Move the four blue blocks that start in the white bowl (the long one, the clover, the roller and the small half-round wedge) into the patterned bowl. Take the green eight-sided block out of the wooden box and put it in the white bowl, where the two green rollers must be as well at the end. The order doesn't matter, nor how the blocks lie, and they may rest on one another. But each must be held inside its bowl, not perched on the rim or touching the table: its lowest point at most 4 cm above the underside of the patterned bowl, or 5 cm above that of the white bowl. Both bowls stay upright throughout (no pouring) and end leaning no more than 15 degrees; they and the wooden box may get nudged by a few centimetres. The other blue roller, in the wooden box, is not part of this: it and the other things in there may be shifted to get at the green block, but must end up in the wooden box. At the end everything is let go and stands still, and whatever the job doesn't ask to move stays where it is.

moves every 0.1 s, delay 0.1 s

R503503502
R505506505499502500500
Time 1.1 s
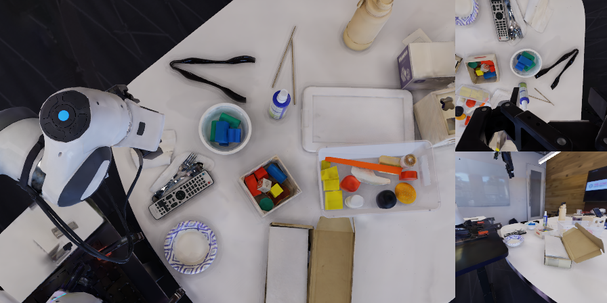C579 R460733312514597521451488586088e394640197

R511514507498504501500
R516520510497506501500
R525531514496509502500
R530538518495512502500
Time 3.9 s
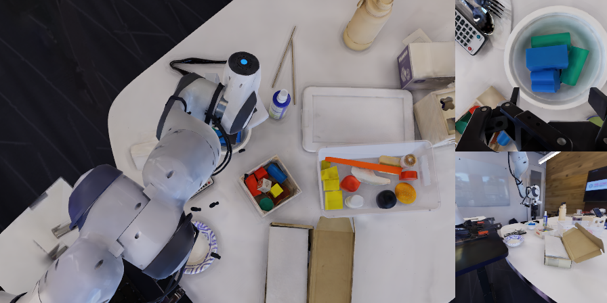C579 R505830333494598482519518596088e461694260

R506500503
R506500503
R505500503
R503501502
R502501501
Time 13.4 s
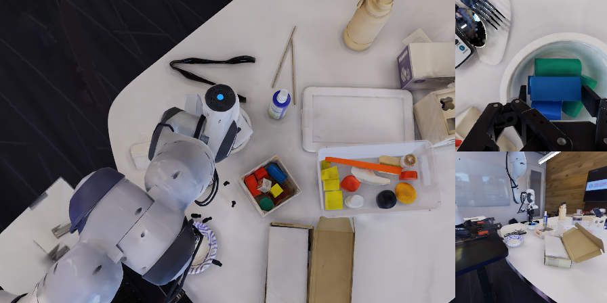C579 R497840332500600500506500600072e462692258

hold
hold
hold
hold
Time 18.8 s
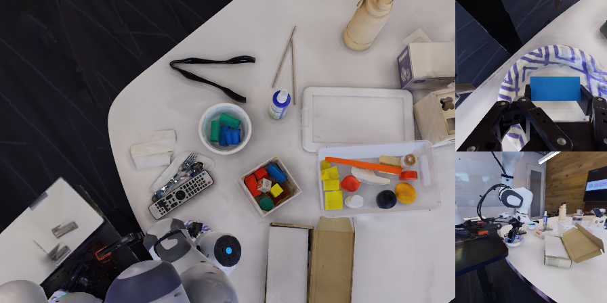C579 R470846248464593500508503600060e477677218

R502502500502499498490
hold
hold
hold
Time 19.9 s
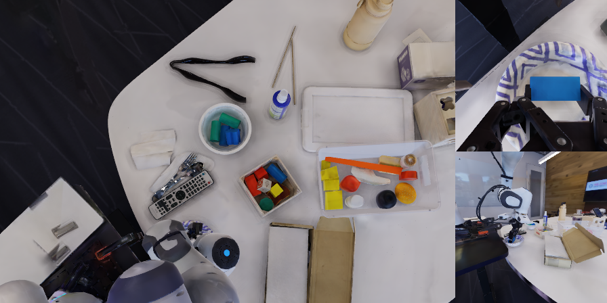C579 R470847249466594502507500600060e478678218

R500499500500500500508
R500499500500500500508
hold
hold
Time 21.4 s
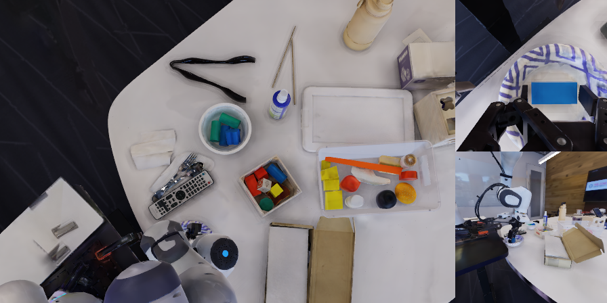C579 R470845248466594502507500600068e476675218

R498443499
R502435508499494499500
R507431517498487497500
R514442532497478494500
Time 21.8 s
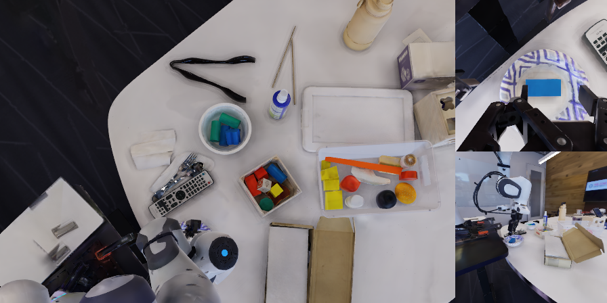C579 R471831251467594503504498600068e468665214

R519454545496472491500
R522471554496468490500
R525484561496466489500
R528495562496467489500
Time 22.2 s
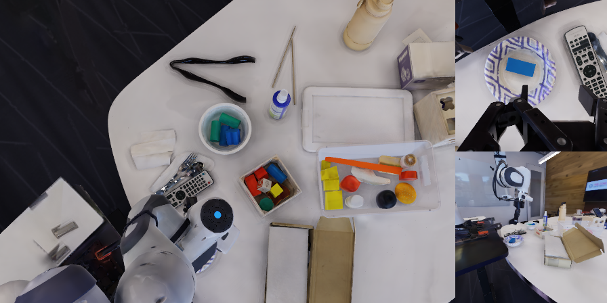C579 R476818264478597494476500597068e456655220

R531503561496468489500
R532508561496468489500
R532512562496468489500
R532515563495468489500
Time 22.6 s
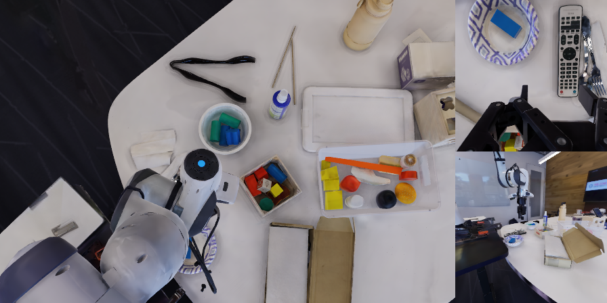C579 R482814283494599489443506582068e453656230

R533516563495468489500
R534516564495467488500
R535517564496466488500
R534518562496467488500
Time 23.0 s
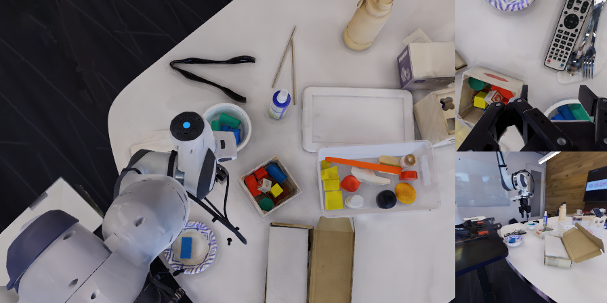C579 R489815302511599488421516559068e453662240

R533519560495469489500
R531520555495472489500
R530520551496474490500
R528523545496478491500
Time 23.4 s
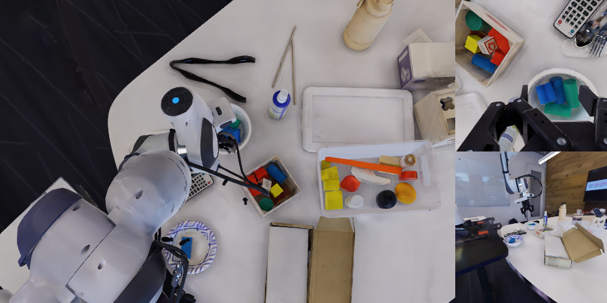C579 R495816318525597492408526531068e454668248

R526524539497481492500
R521529528497487494500
R516534519498492495500
R511532511498496497500
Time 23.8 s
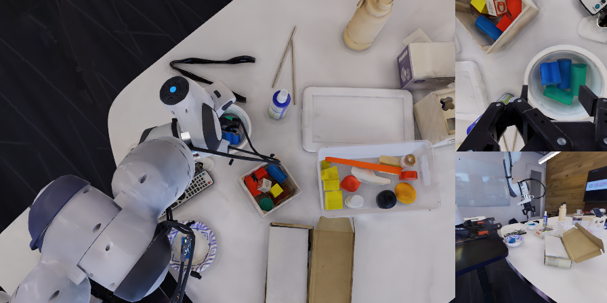C579 R500820328532595496406532514068e454675254

R507528506499498498500
R506521506
R506515506
R506511507
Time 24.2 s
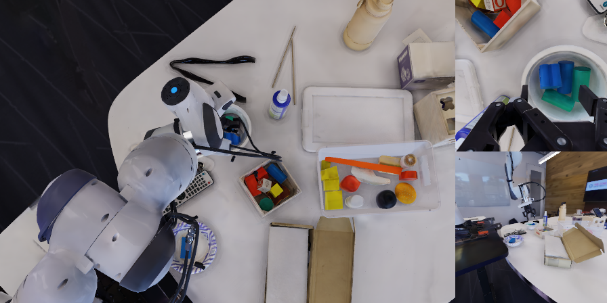C579 R501825328533594495406533511068e455679256

R506510507
R506511506
R504511505
R503509504
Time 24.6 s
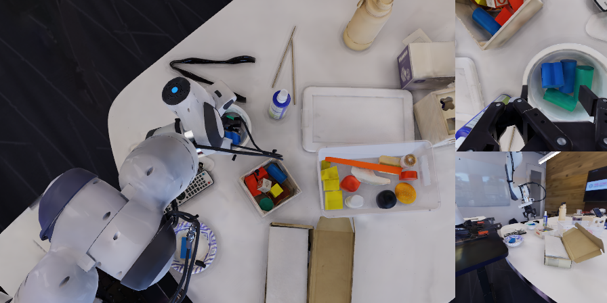C579 R502826329533594495406534510068e456680257

R501505503
R501501502
hold
R500497499
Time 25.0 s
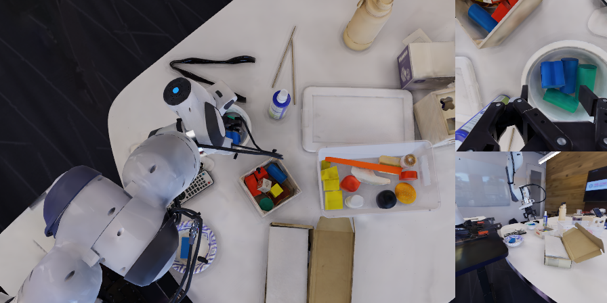C579 R502829330534594496407534511068e456682258

R500497498
R499498498
R499498498
R499498498
R499498498
R499498498
R499498498
R499498498
R499498498
R499498498
R499498498
R499498498
R499499498
hold
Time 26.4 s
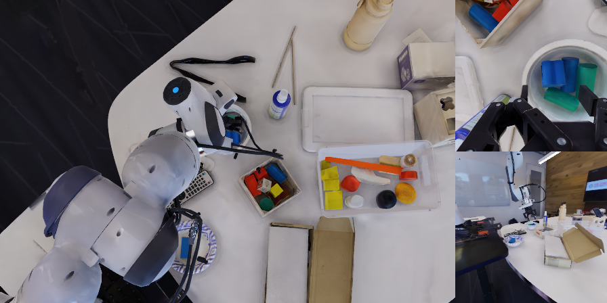C579 R502828330534594496407534511068e456682258

hold
hold
hold
hold
R502507502500495500478
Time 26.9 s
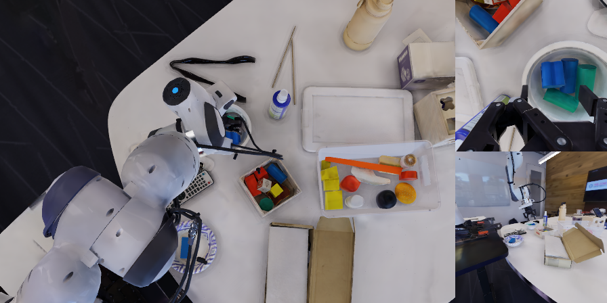C579 R502828330534594496407534511068e456682258

R504515504500490500478
R504521504500490500481
R502526504500491501492
R503527504500494501500
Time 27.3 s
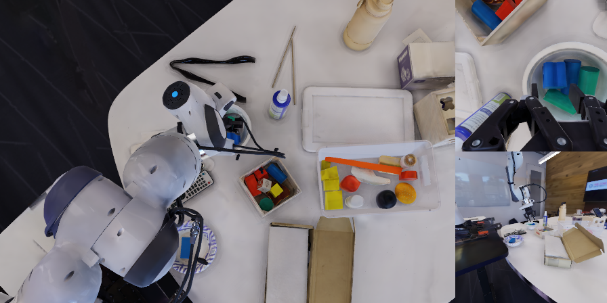C579 R503830329535594498407535506046e456683258

R505525507500495501500
R506520509500496500500
R507518510500497500500
R507517511
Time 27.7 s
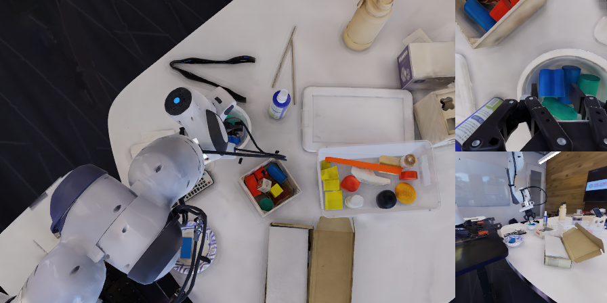C579 R503834328534594498406534504046e457685259

R507518510
R505517507
R502515505
R501513505
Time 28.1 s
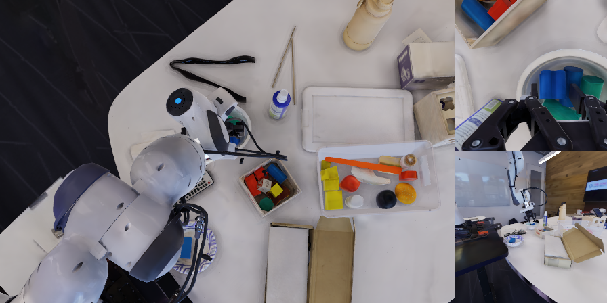C579 R503836328534594498406535503046e458687260

R501511506
R502510506
R502509506
R502509506
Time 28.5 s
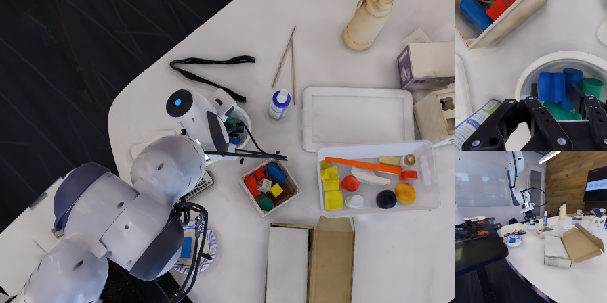C579 R503837328535594498406535502046e458688260

R502508506
R502507506
R502504504
R502502503
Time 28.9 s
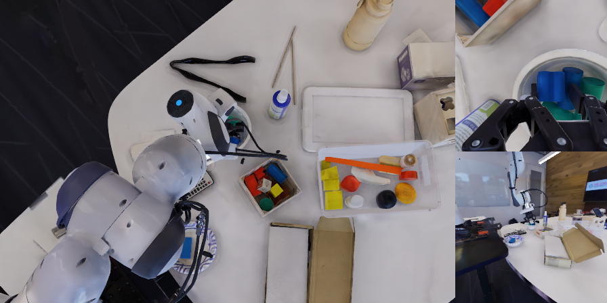C579 R503839329534594499406534502046e458690261

hold
hold
R500498499
R499498498
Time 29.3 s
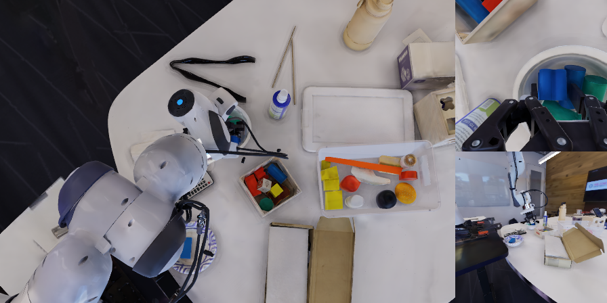C579 R504840330535594499406535502046e458691261

R499498498
R499498498
R499498498
R499498498
R499498498
R499499498
R499498498
R499498498
R499499498
R499498498
R499498498
R499498499
R499498499
hold
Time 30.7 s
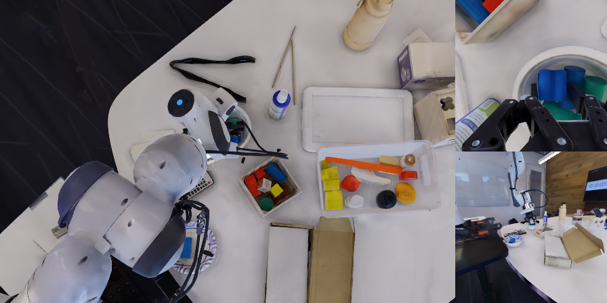C579 R504839330535594499406535501046e458690261

hold
R500500500500500500460
R500501500500500500460
R500501500500500500460
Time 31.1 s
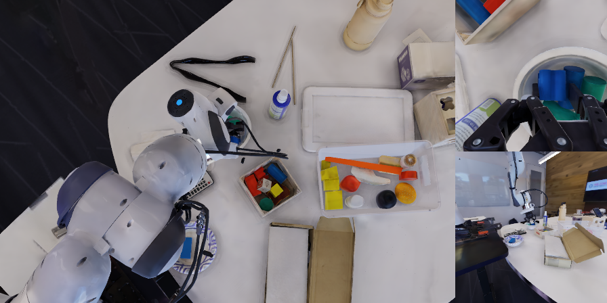C579 R504839329535594499406535501039e458690261

R500501500500500500465
R500501500500500500465
R500501501500500500465
hold
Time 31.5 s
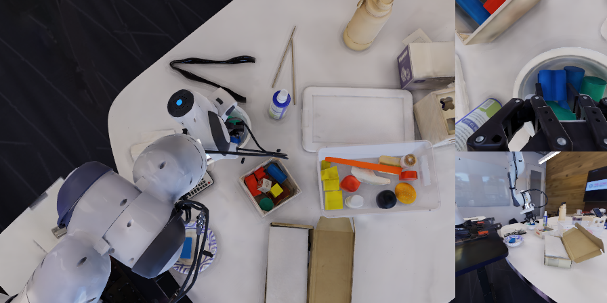C579 R504839329534594499406534501035e458689261

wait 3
R498497499
R497493497
R496482498
R495471499
R494455500500501501490
R492443499
R488442481499510504490
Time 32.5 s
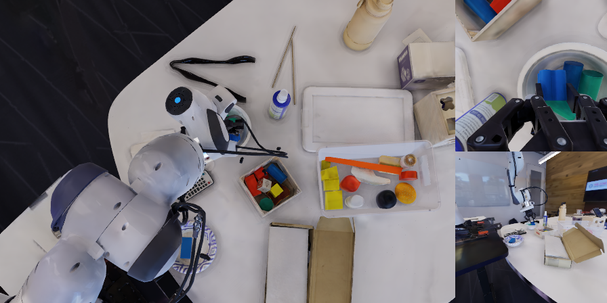C579 R503832331534594500406534502035e457685259

R486444463498519507490
R483458445497527511490
R482469436497531513490
R481481431497533514490
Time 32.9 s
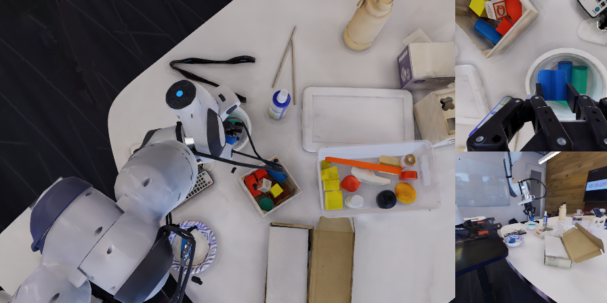C579 R500819324527596495406527520035e455673251

R480488430497534514490
R479493431497536514490
R478495433497537514490
R478495434498537514490
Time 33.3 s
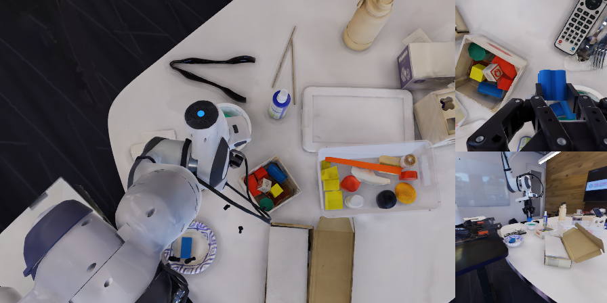C579 R496817304509599488415514551035e457665241

R478495435498537514490
R478494435498537514490
R478494436498537514490
R479494438498537514490
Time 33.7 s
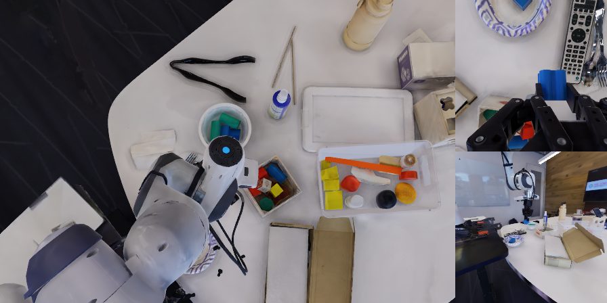C579 R492818284489599488438503578035e459662231

R479495439498537514490
R479499440498536514490
R480502442498536514490
R482510447498533514490
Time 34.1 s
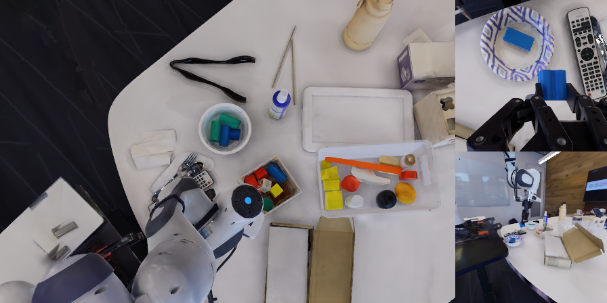C579 R487819265472596495472497596035e461659221

R484517453499530513490
R488529467499523510490
R491542479500516508490
R495549494501509505490
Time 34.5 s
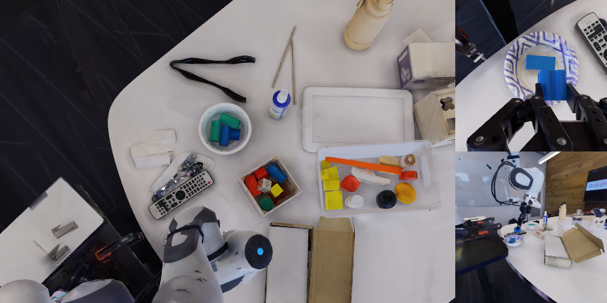C579 R483824249461592503501498600035e465661213

R497553504501505503490
R501547509501503502490
R505542509
R505532508
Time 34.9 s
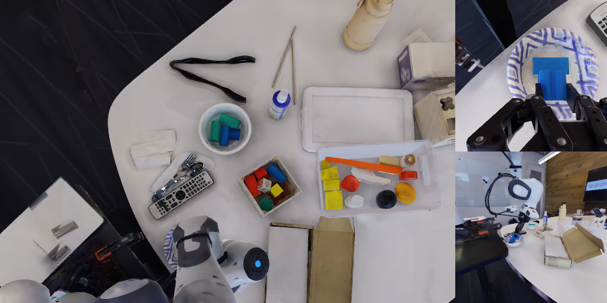C579 R480836246458591506507497600035e473670212

R504524506
R504515505
R504510504
R505506504
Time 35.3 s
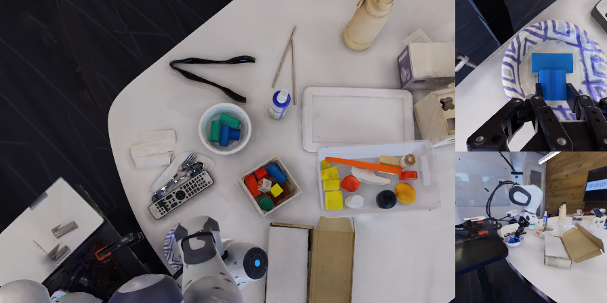C579 R480842247458590506508497600035e477675213

R505505504
R505505504
R504505504
R503505503
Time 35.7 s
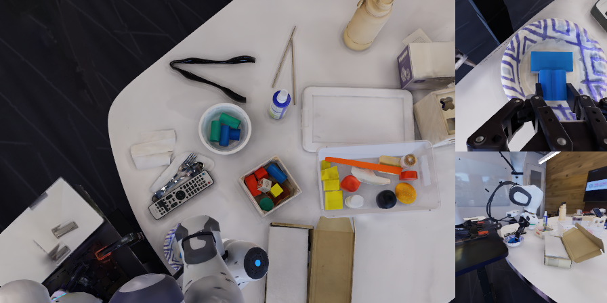C579 R481842247458591506508497600035e477676214

R502504502
R501503501
hold
hold
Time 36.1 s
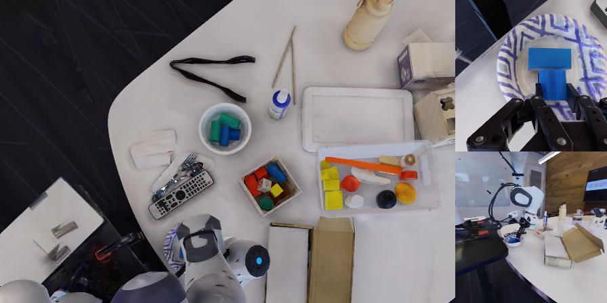C579 R481844248458591506507497600035e478677214

hold
R499498499
R499498499
R499498499
R499498499
R499498499
R499498499
R499498499
R499498500
R500498500
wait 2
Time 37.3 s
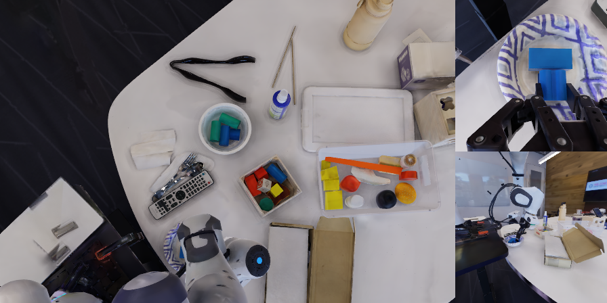C579 R481844248458590506507497600035e478677214

hold
hold
R500498500500500500514
R500498500500500500514
R499499500500500500514
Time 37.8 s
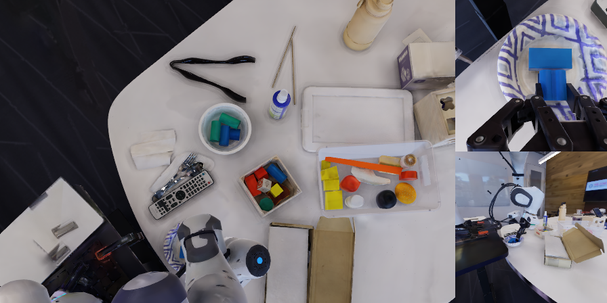C579 R481844248458590506507497600038e478677214

R499499500500500500507
hold
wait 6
R498496499
R496492498
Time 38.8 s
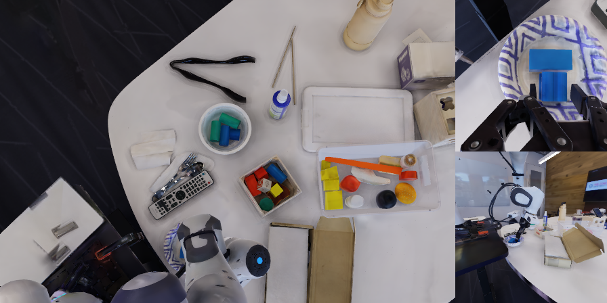C579 R481844248458590506507497600049e478677214

R496480498
R498469499
R499452501
R501439502501499500500
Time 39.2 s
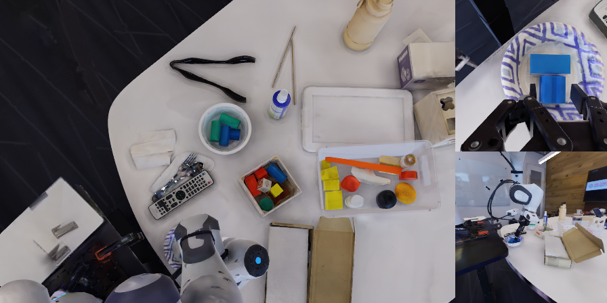C579 R480839248457590505507498600049e475673214

R505436520500493500500
R508438537500486500500
R513454558500479500500
R517470573500475500500
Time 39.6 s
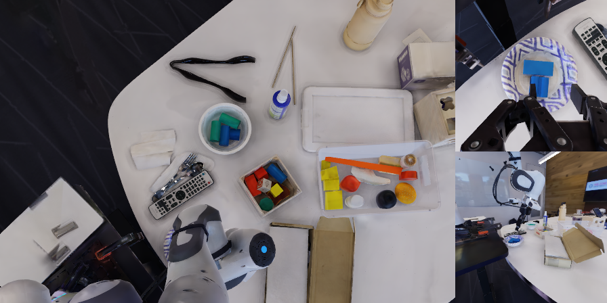C579 R481822253457590501498498600049e466662214

R520488581499472500500
R522501584499472501500
R523511584499472503500
R524518585500472504500
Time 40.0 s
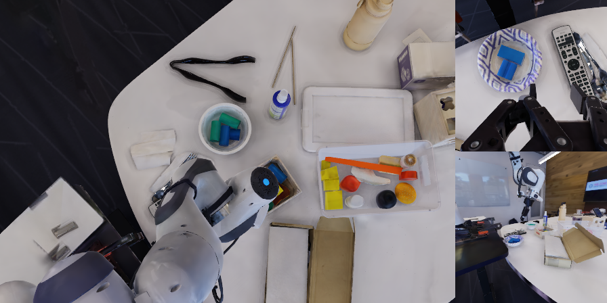C579 R485813275461591487469501595049e462661225

R525521585500472504500
R525523586500471505500
R525523586500470505500
R524523587500470505500
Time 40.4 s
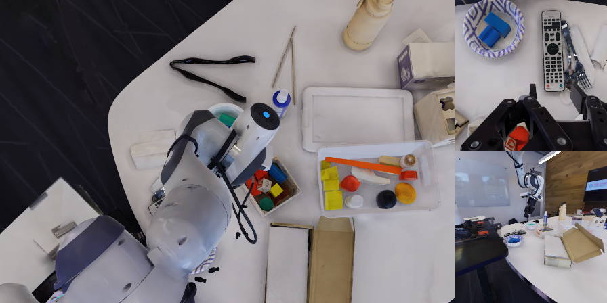C579 R490813297466590473443503582049e465673238

R524525586500471505500
R523527584500472505500
R522532577500474505500
R521536569500477505500
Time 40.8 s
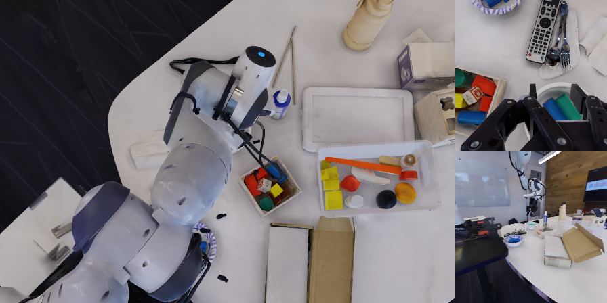C579 R495813320474589463422503562049e465690254

R519534550501484504500
R522537544503488502500
R523537538503490502500
R517542525502492503500
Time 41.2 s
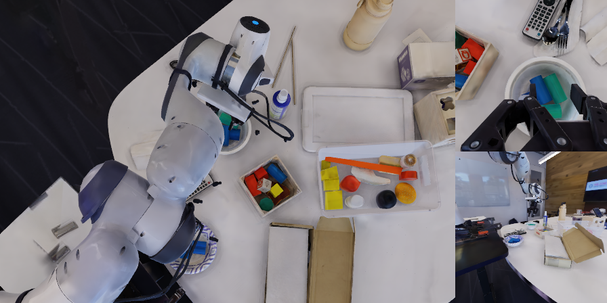C579 R497819334479588457412503548049e460711265

R511549518502494502500e471598513
R510542516505497500500
R509529511505498501500
R505518506503498503500
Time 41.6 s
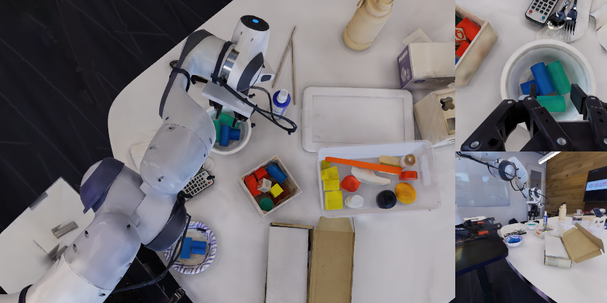C579 R499828337481588455411503544049e455729270

R501515504502498503500
R498514503502498504500
R495515503502498504500
R495515502501498504500
